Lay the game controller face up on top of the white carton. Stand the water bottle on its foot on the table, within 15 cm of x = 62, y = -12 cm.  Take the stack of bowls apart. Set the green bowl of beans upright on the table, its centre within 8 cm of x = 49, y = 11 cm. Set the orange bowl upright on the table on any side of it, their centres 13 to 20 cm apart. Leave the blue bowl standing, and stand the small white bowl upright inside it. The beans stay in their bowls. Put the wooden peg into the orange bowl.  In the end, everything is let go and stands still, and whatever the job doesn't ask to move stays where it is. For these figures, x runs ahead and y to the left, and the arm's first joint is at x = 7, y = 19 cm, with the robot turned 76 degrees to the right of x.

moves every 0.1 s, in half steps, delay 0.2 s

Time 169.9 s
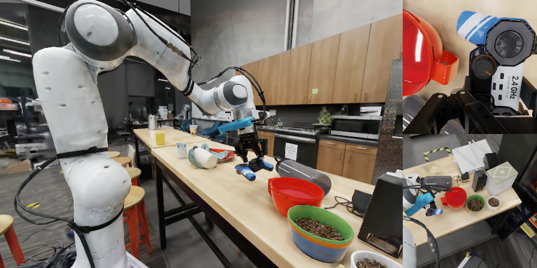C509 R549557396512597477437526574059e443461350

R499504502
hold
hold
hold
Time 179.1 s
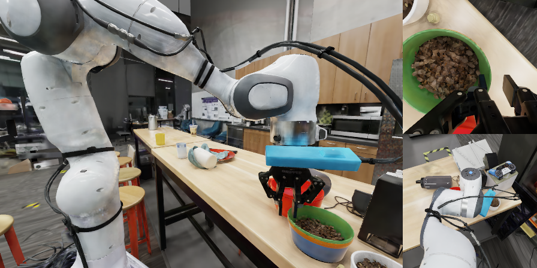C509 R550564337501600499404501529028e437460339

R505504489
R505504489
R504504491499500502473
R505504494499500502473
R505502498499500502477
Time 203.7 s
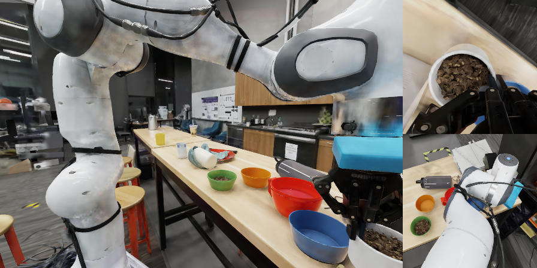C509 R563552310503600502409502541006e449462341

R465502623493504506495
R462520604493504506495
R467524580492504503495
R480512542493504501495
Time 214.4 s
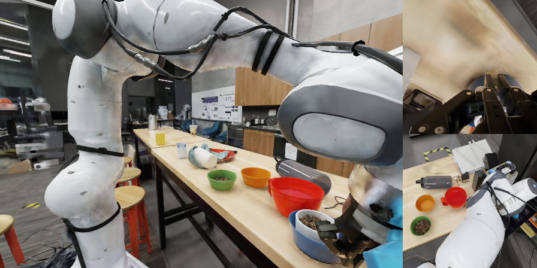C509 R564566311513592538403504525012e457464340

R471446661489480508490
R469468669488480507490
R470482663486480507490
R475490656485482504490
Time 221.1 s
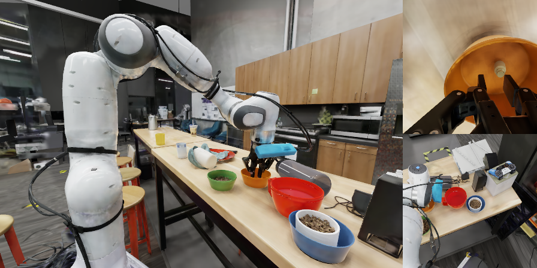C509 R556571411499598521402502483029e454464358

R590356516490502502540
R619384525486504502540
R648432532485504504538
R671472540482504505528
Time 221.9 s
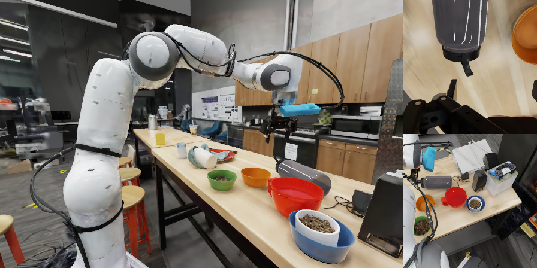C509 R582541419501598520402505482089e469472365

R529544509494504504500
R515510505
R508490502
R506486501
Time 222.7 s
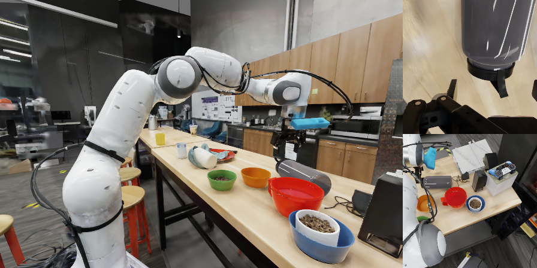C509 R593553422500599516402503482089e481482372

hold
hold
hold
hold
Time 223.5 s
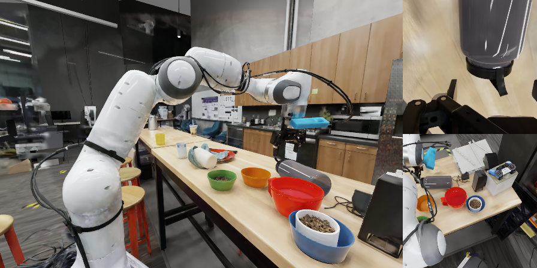C509 R592553422499599515401501483089e481482372

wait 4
R496516498
R494534499
R494564504
R493592510500498500500
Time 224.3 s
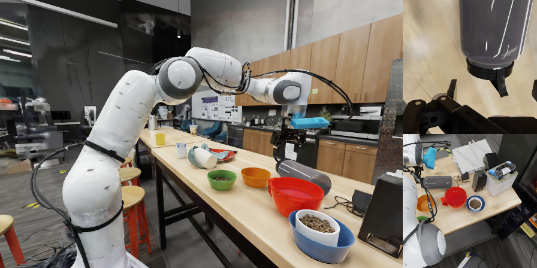C509 R592554422499599515401501483089e482482372

R495598515
R494592517
R494570517504496497500
R494550513504496495500
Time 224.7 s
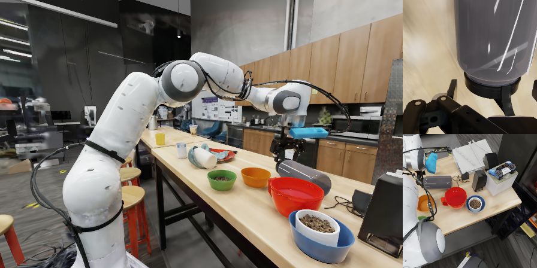C509 R592565422497599513401499484089e483484373

R496528509506496496500
R496514509506498496500
R495506506506498496500
R496504509506498496500
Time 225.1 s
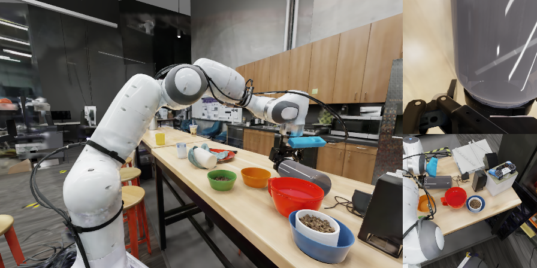C509 R592572423496599512401498484089e484486375

R496504509506498496460
R496504509506498496460
R492502507506498496460
R493500506505498498460
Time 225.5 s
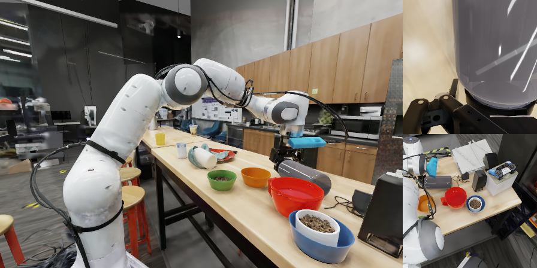C509 R592573424497599513401499484081e484486374

R491500505504498500460
R491500505504498500460
R494482504502498501460
R494466504
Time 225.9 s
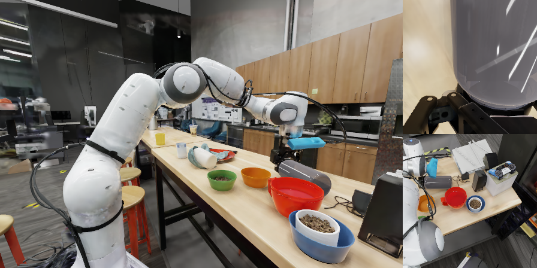C509 R592573424499599514401501483074e483485374

R497434501504500502490
R500404496
R501376487505500503490
R504358482
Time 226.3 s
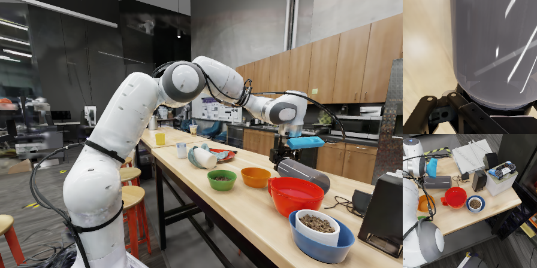C509 R591571425499599516402502482074e482484373

R507352477505502503490
R509356476
R510360474504502502490
R512364475504500502490
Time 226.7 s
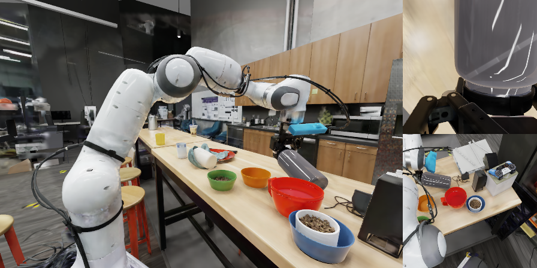C509 R591555423498598519402502482074e480481371

R513380477
R513392477
R513420482
R510446487
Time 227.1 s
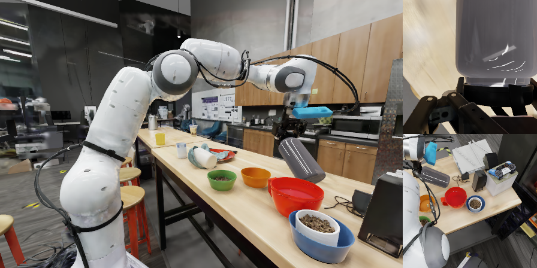C509 R591540421498597523402502482074e480479368

R511464492
R510474493
R511476492
R511474492
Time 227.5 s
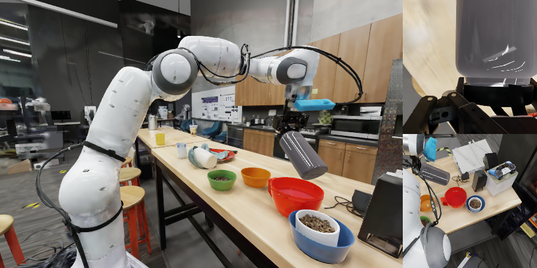C509 R591535420498597523402502481074e480479368

R515472492
R517468497
R517466501
R511468505
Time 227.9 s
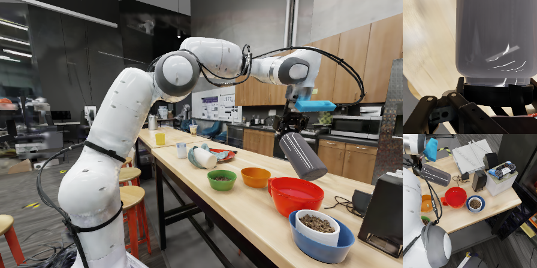C509 R591536418495597522402499481074e481481368

R506476505
R502488501
hold
R500504496
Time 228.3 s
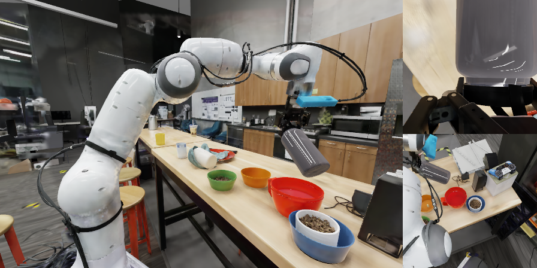C509 R592531419497597522402501482074e482482368

R499506497
R498504499
hold
hold
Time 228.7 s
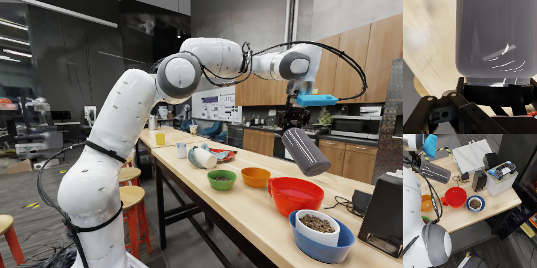C509 R593531419497598522402501482074e483482368

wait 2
R496500498510502502490
R495500497519504502490
R493500497534508503490
R490496498547510502490
R486492496556510502490
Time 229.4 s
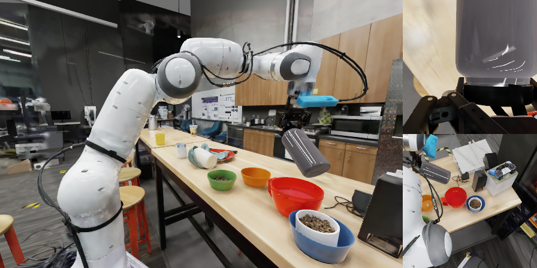C509 R593532419497597524401501484074e482481367

R481490493562510500490
R478488494562512500490
R478488496562512500490
R477490498562512500490
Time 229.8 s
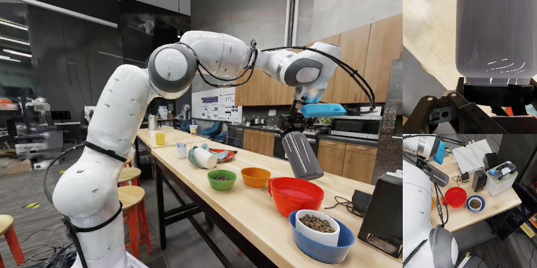C509 R593532418496588547401502489074e480478362

R479490501563514498490
R483490499561516498490
R486490498561516498490
R486488496559516497490
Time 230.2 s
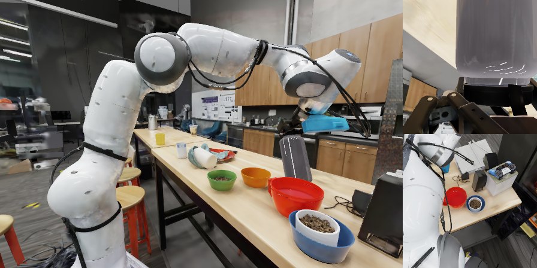C509 R592533418497572570400501495074e476474357

R489488495556518498490
R493496497541514497490
R493504497529512496490
R492504498517508497490
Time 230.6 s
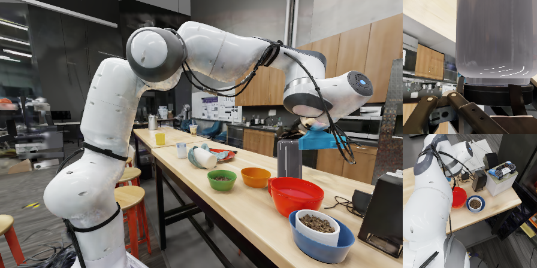C509 R591534417501552586400500501074e475473354

R493504501512506497490
R495504502508506497490
R495504502508506497490
R496504500508506497490
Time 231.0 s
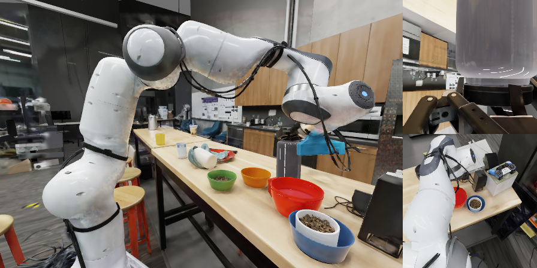C509 R590534417503546589400501503074e474472353

R496504498508506497490
R499502497505504498490
R499502497505504498490
hold
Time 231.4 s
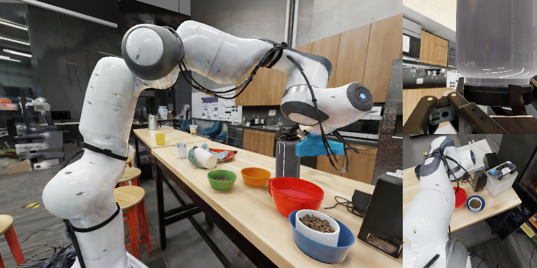C509 R590534417503544590400501503074e474472353

hold
hold
hold
hold
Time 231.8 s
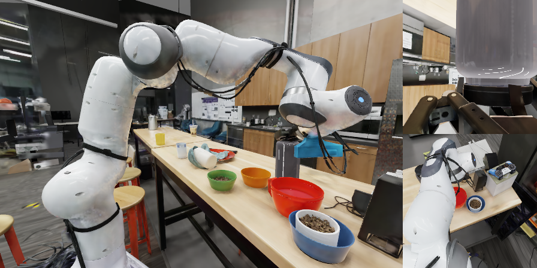C509 R590534417505543590400502505074e473472353

hold
hold
R502502501500500500516
R502500501500500500516
R502500501500500500516
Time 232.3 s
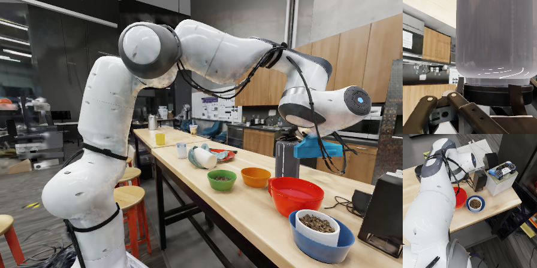C509 R590534417505542590400502505074e473471353

R503502499497500501509
R501492483
R502482468
R500450443
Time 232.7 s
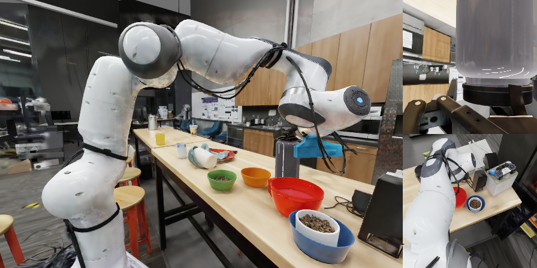C509 R590534417505542590400502505090e473471352

R497422421
R491412421
R488416426497496505500
R487446452496496505500
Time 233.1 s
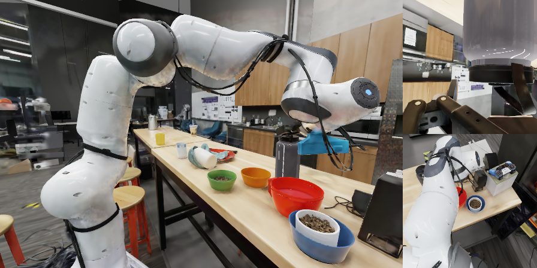C509 R591528411508541591400504507090e471470351

R489476473495496506500
R491498487494494508500
R491506491494494508500
R493506492494494508500
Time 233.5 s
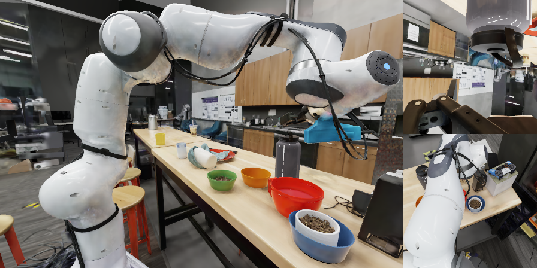C509 R590518405509540591400505507090e468469349

R493506490494496508500
R498504490495496506500
R502502492
R504502497
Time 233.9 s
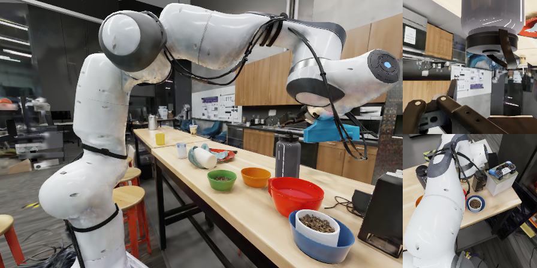C509 R589519404507542591400503506090e468469349

R504504502
R503504504
R503502504
hold
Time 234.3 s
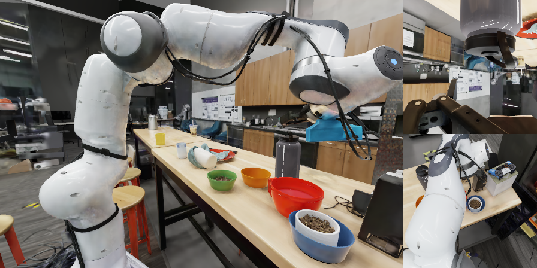C509 R589519403505543590400502505090e469469349

hold
hold
hold
hold
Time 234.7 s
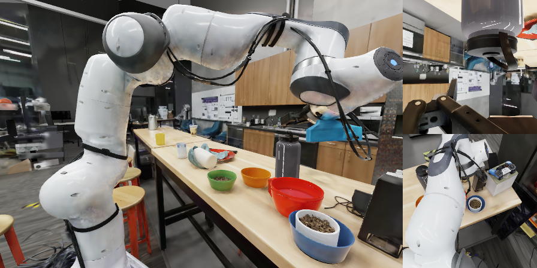C509 R589519404505543590400502505090e470469349

hold
hold
hold
hold
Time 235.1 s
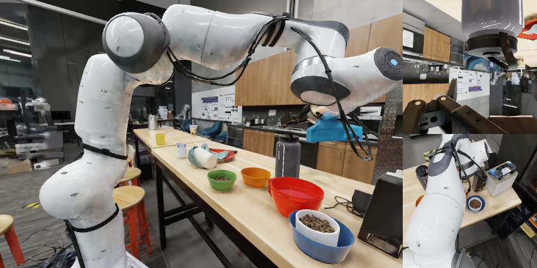C509 R590519404505543590400502505090e470469349

hold
hold
hold
hold
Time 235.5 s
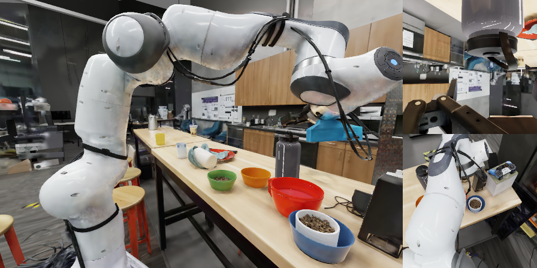C509 R590519404505543590400502505090e470469349

hold
hold
hold
hold
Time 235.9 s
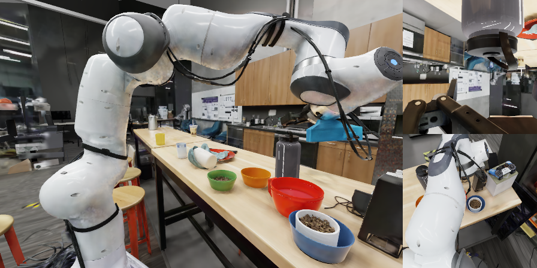C509 R590519404505543590400502505090e470469349

done
